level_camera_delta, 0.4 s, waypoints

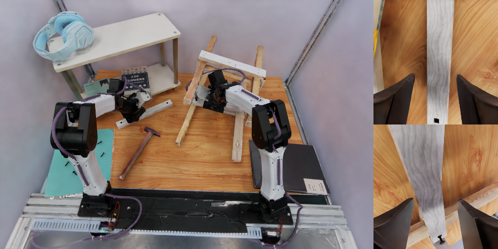R 189 778 668, -3 85 53, 24 -51 83, 60. L -229 803 607, 39 80 46, 51 22 -83, 51. Camera 846, 2 82 57, 100 -3 0

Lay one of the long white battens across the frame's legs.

R491477485499497502501 L506514504497501500501
